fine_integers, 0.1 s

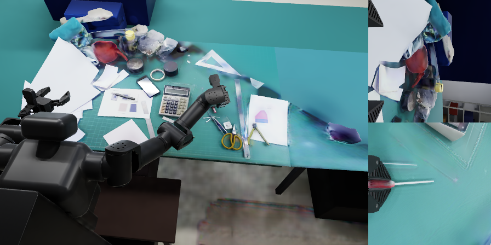R 585 -574 18, 39 16 -91, 37 -93 0, 13. L 481 223 200, 95 -17 -28, -16 -99 3, 108. Camera -351 -492 1257, 54 5 -84, 9 -100 0
58533,-57435,1840,-29333,-5648,-6527,1262,48132,22320,19954,24121,-1772,18117,10780

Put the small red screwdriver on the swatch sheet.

58501,-57444,1848,-29323,-5649,-6506,0,48132,22320,19954,24121,-1772,18117,10780
